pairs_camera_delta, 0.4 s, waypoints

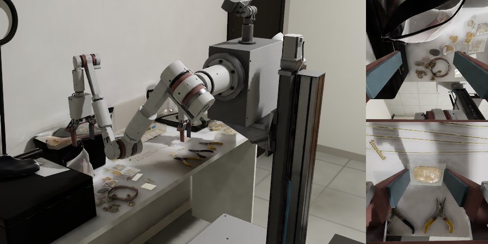R 13 81 2226, 0 94 35, 53 -30 80, 53. L -385 80 1695, 0 94 33, 60 -27 75, 78. Camera 865, 0 -94 -34

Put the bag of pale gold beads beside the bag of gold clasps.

R: position x=+14 y=+11 z=-15 rotation rx=-0.3 ry=-0.2 rz=-0.8 grip=-6
